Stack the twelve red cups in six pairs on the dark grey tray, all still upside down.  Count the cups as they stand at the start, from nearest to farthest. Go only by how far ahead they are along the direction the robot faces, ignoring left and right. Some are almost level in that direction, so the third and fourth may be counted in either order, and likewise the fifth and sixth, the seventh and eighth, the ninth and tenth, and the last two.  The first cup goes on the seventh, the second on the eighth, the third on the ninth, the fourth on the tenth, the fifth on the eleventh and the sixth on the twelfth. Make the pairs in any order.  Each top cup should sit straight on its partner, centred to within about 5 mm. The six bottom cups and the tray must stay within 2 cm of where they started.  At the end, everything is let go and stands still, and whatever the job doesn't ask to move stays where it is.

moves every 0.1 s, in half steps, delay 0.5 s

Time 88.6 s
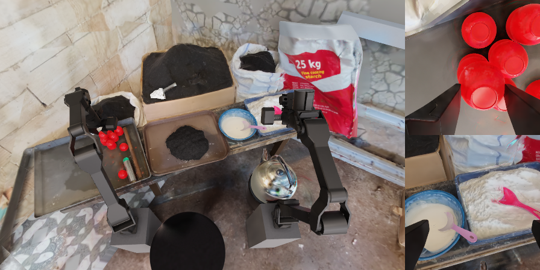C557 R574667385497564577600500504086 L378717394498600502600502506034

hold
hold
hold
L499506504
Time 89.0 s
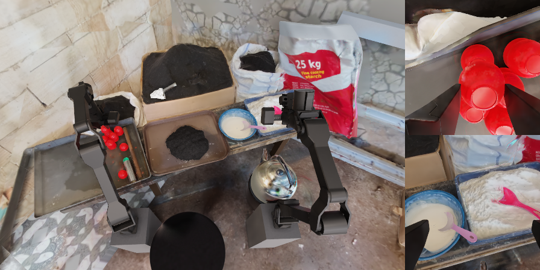C557 R574667385497564577600500504086 L378718401498600502600502504034

L497514508504500501500
L494520508503500500500
L497520506497500497500
L499518504
L501518501
L501514501
L500514500
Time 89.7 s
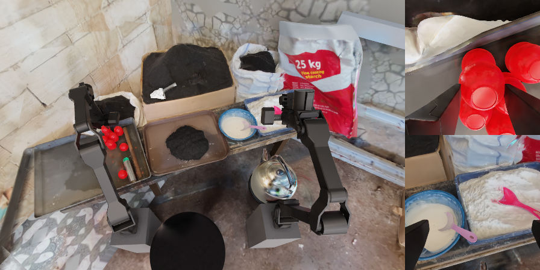C557 R574667385497564577600500504086 L377720402498600504600502504034

L500514500496500499500
L500508500
L500504503
L500504500
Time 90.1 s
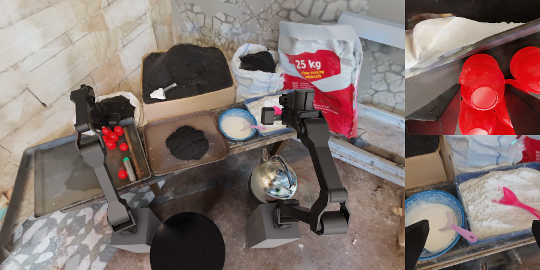C557 R574667385497564577600500504086 L377724403498600502600501504034

L499504501500500500513
L499504499500500500513
L500498500500500500507
L501496499
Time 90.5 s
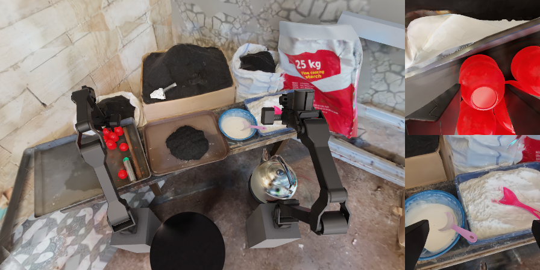C557 R574667385497564577600500504086 L377725402499600500600501504034

L500486500503500500500
L500480500504500501500
L503480494
L507482487497500500500
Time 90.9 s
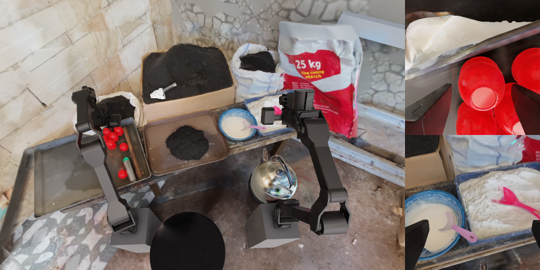C557 R574667385497564577600500504086 L377726403499600500600501504049

L504492490
L501496496
hold
hold
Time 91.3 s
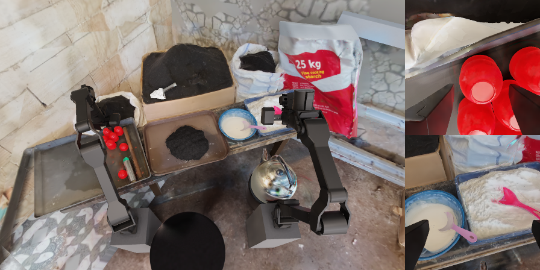C557 R574667385497564577600500504086 L377723402499600502600501504045

hold
hold
L501500499
L506496494500506500500
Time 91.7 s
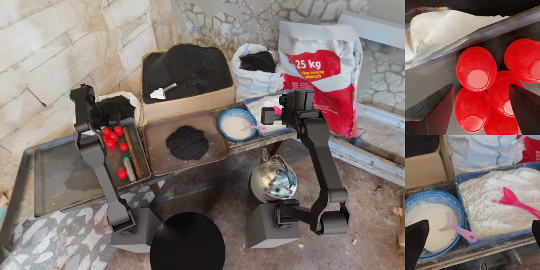C557 R574667385497564577600500504086 L378721401499600501600501503045

L511494486500512500500
L517490478500518500500
L521488470499522501500
L527486462499526501500
L532486452499530501500
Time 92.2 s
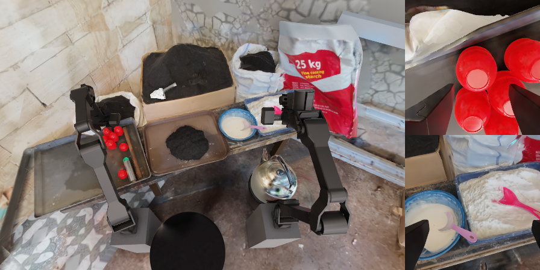C557 R574667385497564577600500504086 L378722401499600500600501503045

L533488445500534500500
L536492439500536500500
L540498432499538501500
L542502428499538501500
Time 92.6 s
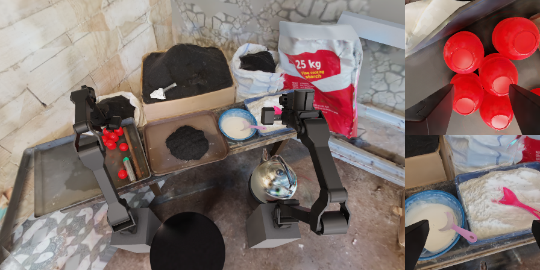C557 R574667385497564577600500504086 L382719396499600500600501491045

L540508424499540501500
L540512421500538500500
L537518418500536500500
L536520423499534501500
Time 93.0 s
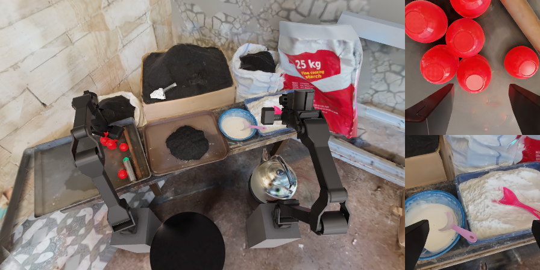C557 R574667385497564577600500504086 L389717385499600500595501468045

L533522425499532501500
L530524434500530500500
L525524442500526500500
L520520452500522500500
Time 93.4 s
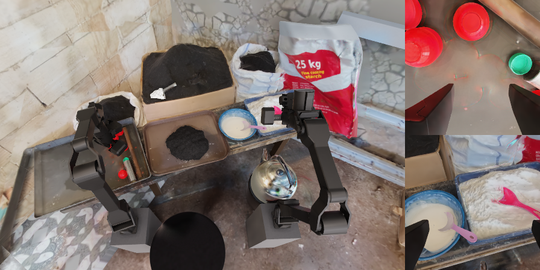C557 R574667385497564577600500504086 L397718369499600500583500444045

L514514466500516500500
L509508480500508500500
L503504492
hold
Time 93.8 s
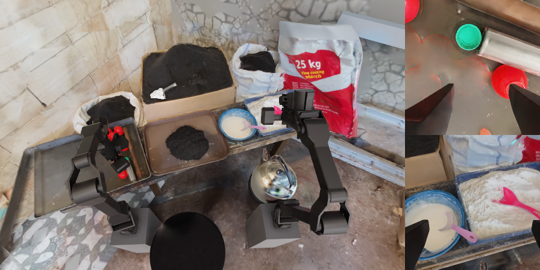C557 R574667385497564577600500504086 L404722355499600499569500427045

hold
hold
hold
L504506496
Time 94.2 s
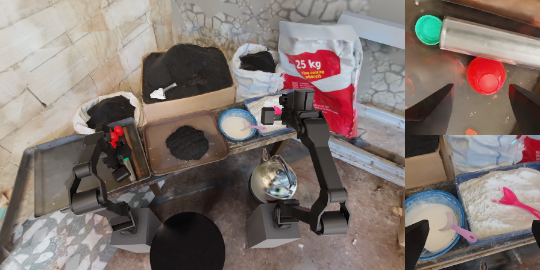C557 R574667385497564577600500504086 L406724349500600499562500421045

L507514490
L503520492
L501522496
L500520500
L500518500
L499514499
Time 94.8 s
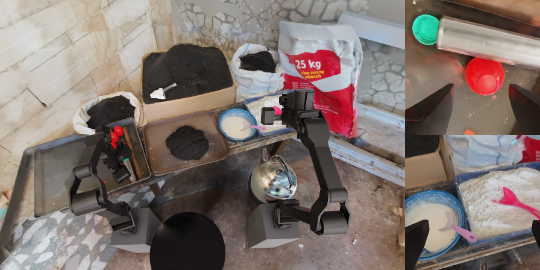C557 R574667385497564577600500504086 L407725348500600500562500421045

L500510500
L500504500500500500486
L500502500500500500486
L500500500500500500495
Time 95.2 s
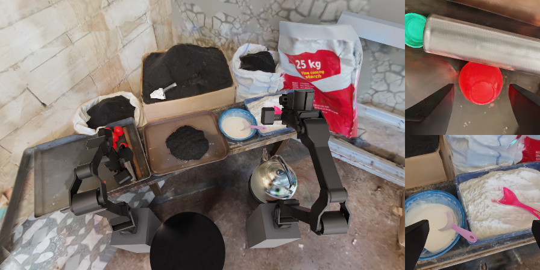C557 R574667385497564577600500504086 L407729347500600500562500421045

hold
L501494499
L500486500
L500480500
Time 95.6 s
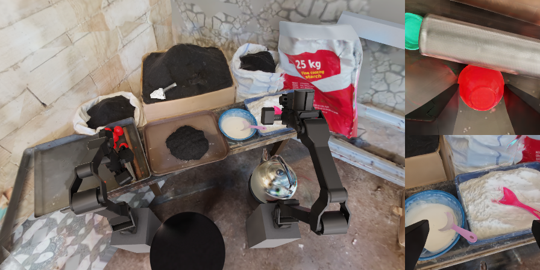C557 R574667385497564577600500504086 L407731347500600500562500421035

L500476500
L500476500
L499476501
L499478507
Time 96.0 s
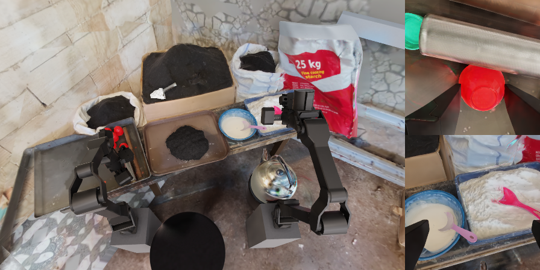C557 R574667385497564577600500504086 L407730347500600500562500421034

L498480513
L499488510
L499496504
hold
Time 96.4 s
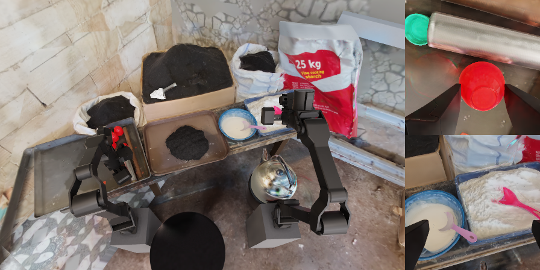C557 R574667385497564577600500504086 L407726347500600500562500421034

hold
hold
hold
L497496508
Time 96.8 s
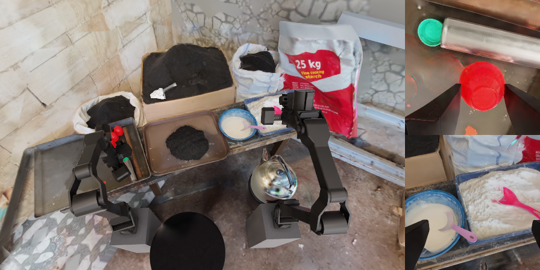C557 R574667385497564577600500504086 L407723349500600500561500421034

L494490531500502500500
L490486564
L485486590500504500500
L484490603500506500500
L482496605
L485502596501504501500
L489506578
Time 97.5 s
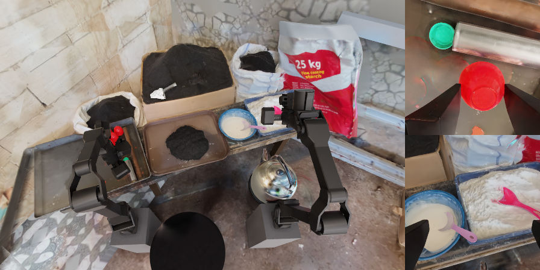C557 R574667385497564577600500504086 L406722353500600500561500421034

L495506549500504500500
L500502520
hold
hold
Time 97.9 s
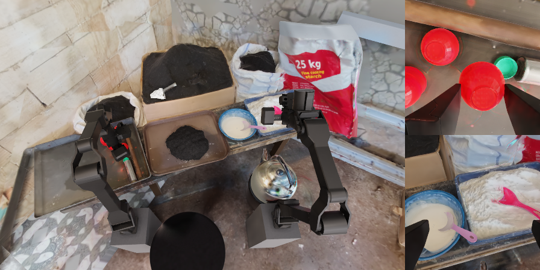C557 R574667385497564577600500504086 L402721373500600500559500419034

hold
hold
L499504507
L498506513
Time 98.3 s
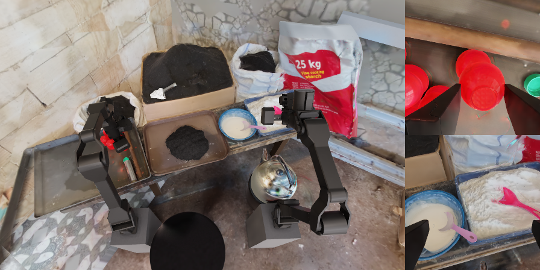C557 R574667385497564577600500504086 L402722381500600500557500418034

L499512510
L499514504
L500516500
L500516500
L500512500
L501508499
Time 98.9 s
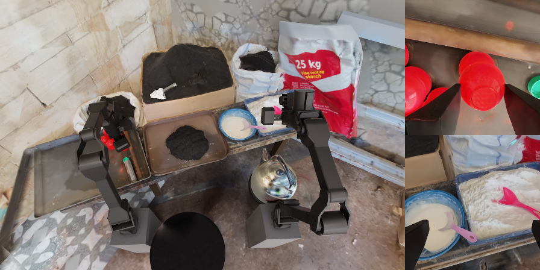C557 R574667385497564577600500504086 L401723382500600499557500418034

L500504500500500500513
L500502500500500500513
L501500499500500500508
L501496499
